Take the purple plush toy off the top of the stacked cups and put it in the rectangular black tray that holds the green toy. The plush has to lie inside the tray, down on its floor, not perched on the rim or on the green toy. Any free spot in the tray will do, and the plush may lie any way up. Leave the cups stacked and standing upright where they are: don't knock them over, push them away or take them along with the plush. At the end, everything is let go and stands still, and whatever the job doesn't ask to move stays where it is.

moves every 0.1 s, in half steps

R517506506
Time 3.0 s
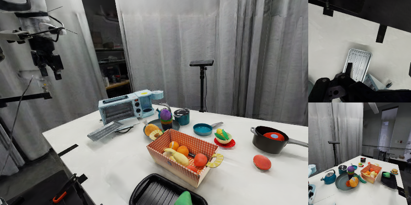C518 R387506389479597512411476539088e367447266

R531510510500498498500
R567522522500494498500
R598530530500490496500
R632542540497486492500
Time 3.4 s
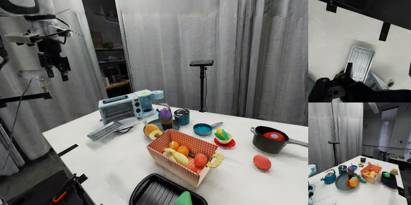C518 R394509391480597512410477537088e369445270

R653548550497482490500
R662550557497480490500
R667550562495476491500
R669552562495474489500
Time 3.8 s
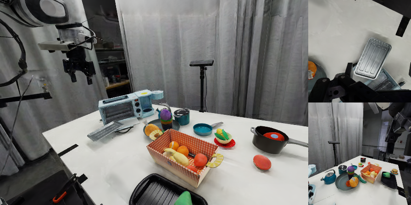C518 R416518397483598510406481529088e376441282

R669552564494472487500
R667554564494472487500
R667556564494470487500
R667558564494470487500
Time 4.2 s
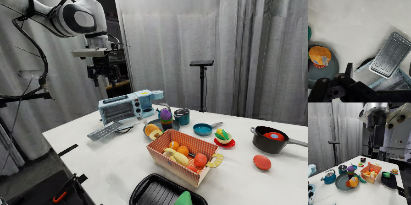C518 R439527405488599506402487516088e386440299

R667560562494470487500
R667564562494472487500
R667568562494472487500
R667572562496472486500
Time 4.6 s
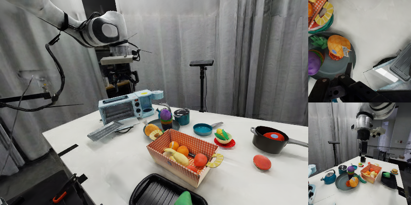C518 R461538412493600503400493503088e398444314

R667574562496474486500
R665578561497476488500
R662582559495478489500
R652580556497482490500
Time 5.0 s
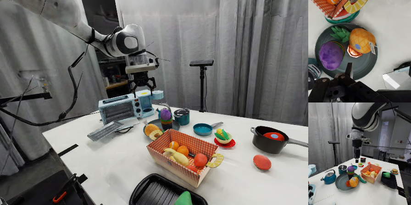C518 R482551419497600501400497493088e409452328

R642578555497486492500
R623568548497490494500
R606556544498494496500
R583540536
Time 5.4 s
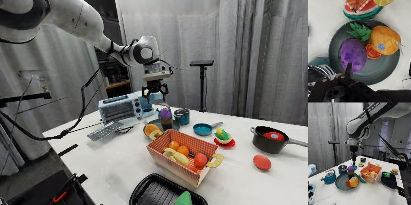C518 R497563424498600500401498489088e419462338

R566526530
R545510521
R530496513
R519490506
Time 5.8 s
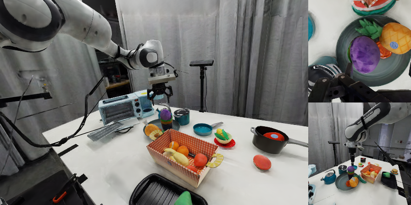C518 R502567427499600500401499489088e423468342

R512486503
R510488501
R510490501
R510492499
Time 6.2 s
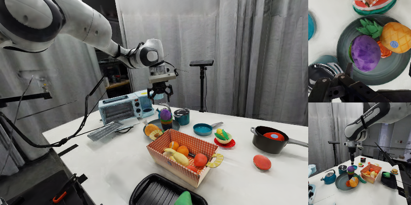C518 R503565427499600500401499488088e423468342

R508496499
R506500499
hold
hold
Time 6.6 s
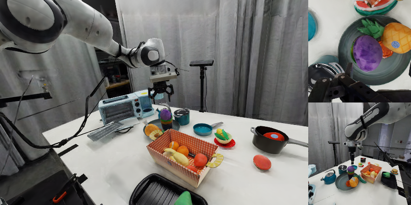C518 R504565427499600500401499488088e424469342

hold
hold
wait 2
R504516503500494498500
R509532507500488498500
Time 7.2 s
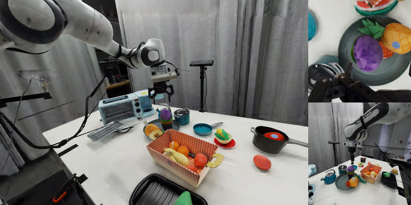C518 R504566427499600499401499486088e424469343

R513560510502478500500
R520584518502472500500
R520590518504478498500
R518586518504488498500
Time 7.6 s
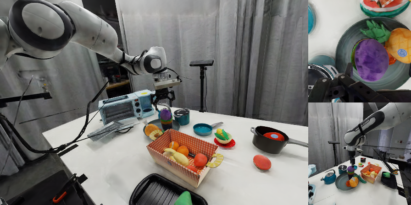C518 R505576427499600498403498475088e427474345

R512570517504494498500
R508554515
R506540515
R504534514
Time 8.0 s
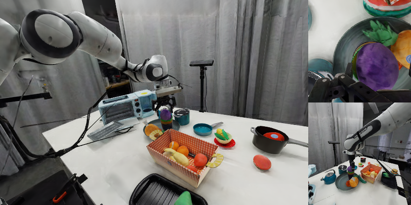C518 R506585427499600497404499474088e429478347

R503522512
R503514512
R503506512506500499460
R503502512506500499460
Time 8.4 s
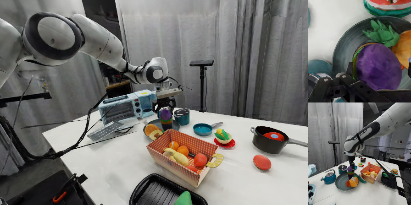C518 R506587428499600497404499474080e429479347

R503502510506500499460
R503502510506500499460
R501504508504500500460
R500504504502500500460
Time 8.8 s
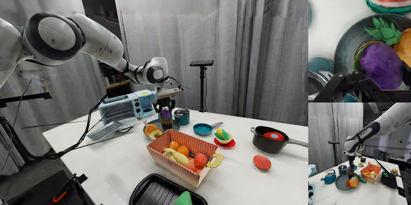C518 R507587429500600500404499474058e430479347

R498504502502500500460
R498502500500500500460
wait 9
R498484498
R498468498
R498444498
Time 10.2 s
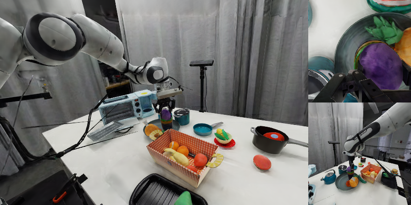C518 R507587429500600500404500473058e430479347

R498420498
R493390479
R491372459
R481386410
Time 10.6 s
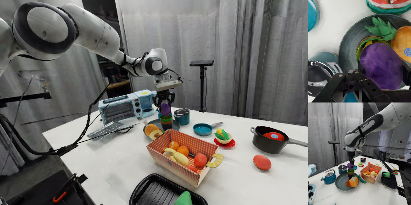C518 R507574428501600501404501473058e427473343

R472408366
R461440327
R453462310
R448476307
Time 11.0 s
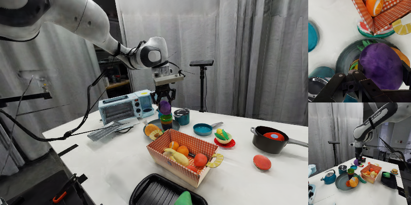C518 R506566407499600499403499474058e422460332

R444482307
R443484312
R443484314
R445484315
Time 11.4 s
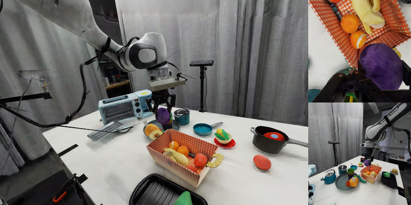C518 R501566381499600498404498474058e413449319

R448484317
R448488319
R450490323506500497490
R451498327506500497490
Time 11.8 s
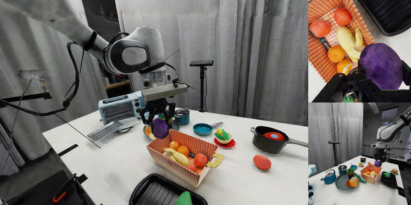C518 R496566354498600498404498474058e404443306

R453506330506500497490
R457520348505500495490
R461532364505500495490
R467544397506500497490
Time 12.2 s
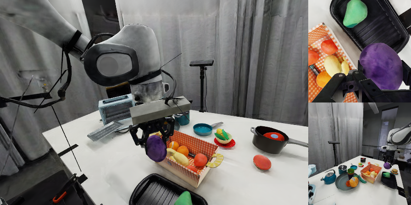C518 R491571331499600498404498474058e398441298

R475552425
R485546458
R491540477
R499524490
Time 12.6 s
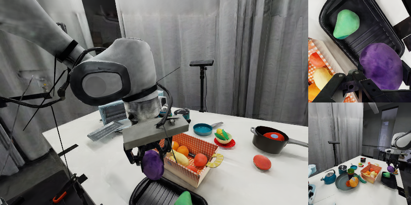C518 R488578324499600499404498473058e398441297

R503512494
R507502495
R508498497
R508498497
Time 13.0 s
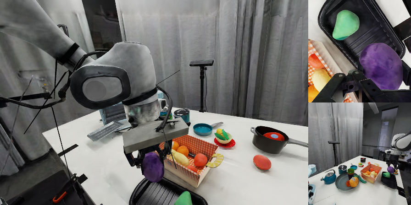C518 R488579324499600499404499473058e399441297

R506498497
hold
hold
R498498504
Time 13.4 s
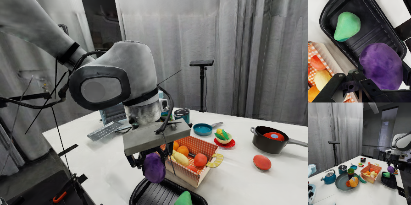C518 R489579323500600500404499474058e399441297

R498500504
R498500504
R498500504
R498500504
hold
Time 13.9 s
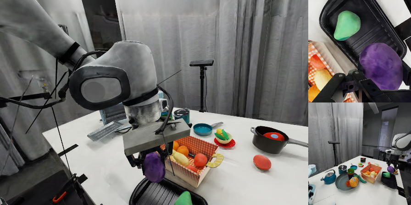C518 R488579324499600500404500474058e399441297

hold
hold
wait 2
R496516502
R493534505
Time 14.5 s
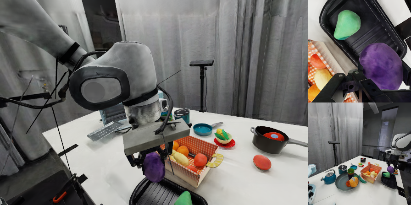C518 R488579324500600501404500474058e400441298

R489564507
R487592510
R489608507
R493618505
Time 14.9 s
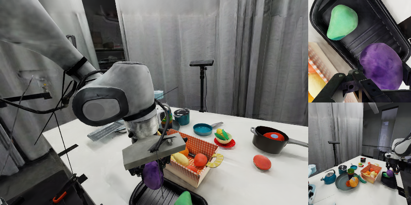C518 R486590325500600502403501474058e406443302

R498606502
R502594504
R504574503
R507558505
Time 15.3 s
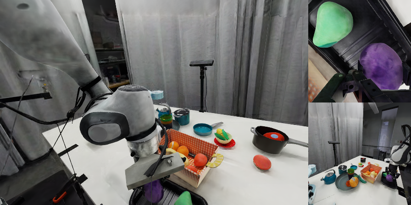C518 R484603325500600500403500474058e415448310

R511546507
R513540506
R513528505
R513520505
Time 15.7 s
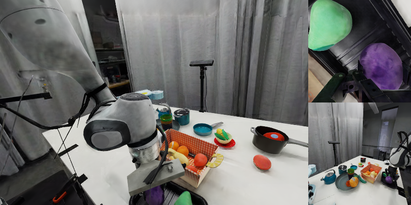C518 R485608325500600500403500474058e419450312

R511512505
R511508507
R509506507
R509506507
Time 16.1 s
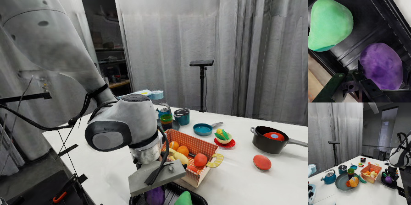C518 R485609325500600500403500474058e420451313

R507506505
R504504502
hold
hold
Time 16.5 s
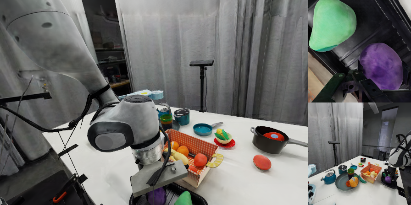C518 R486609326500600500404500474058e421451313

hold
hold
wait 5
R498498500500500500530
R498498500500500500530
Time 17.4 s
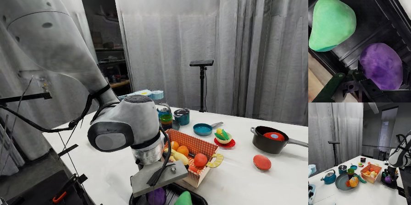C518 R486609326500600500404500474062e421451313

R498496500500500500530
R498496502500500500522
R500496502500500500513
R500496502
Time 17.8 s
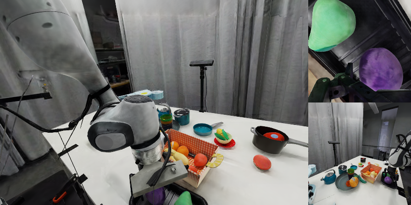C518 R486610326499600500404499474087e421451313

R500478502
R500462502
R500430500
R500406498
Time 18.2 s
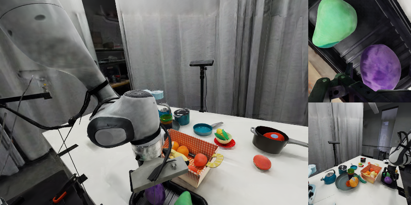C518 R486605326499600501404499473087e418449310

R498384496
R494374497
R491384495
R489398493
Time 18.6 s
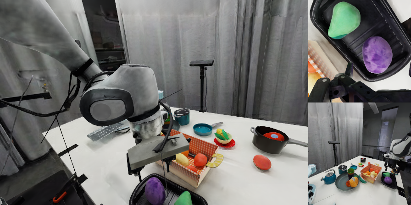C518 R488588327499600501404499473087e406443303

R487424494
R487446492
R489472491
R491490491
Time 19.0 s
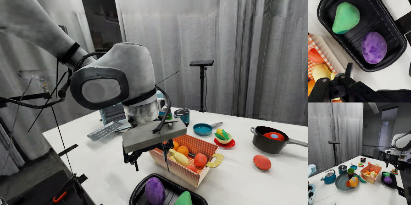C518 R487579327499600502404499473087e399441297

R493500489
R493506489496502498500
R495506489496502497500
R495504493
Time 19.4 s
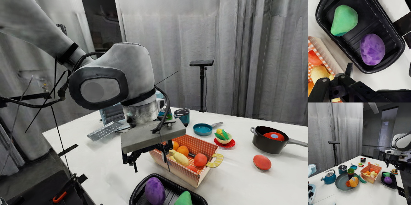C518 R486579326498600501404499473087e398441297

hold
hold
R502498502
hold
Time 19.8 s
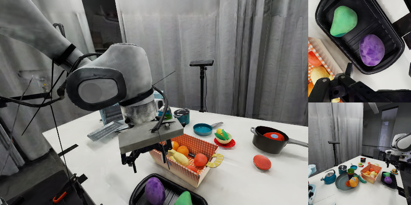C518 R486579326500600500404500474087e397441296

hold
hold
hold
hold
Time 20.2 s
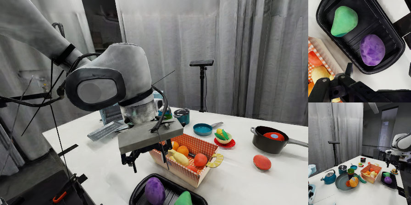C518 R486579326500600500403500474087e397441296

hold
hold
hold
hold
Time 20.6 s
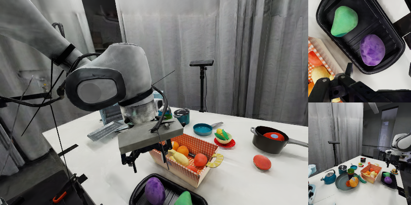C518 R486579326500600500403500474087e397441296

hold
hold
hold
hold
